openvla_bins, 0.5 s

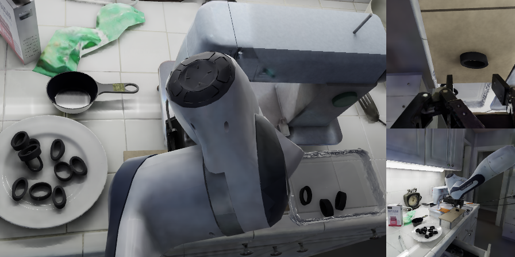R 111 81 672, 31 37 87, -11 -90 42, 54. Camera 709, 25 -43 -87

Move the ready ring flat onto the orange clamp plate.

128 128 128 128 128 128 154
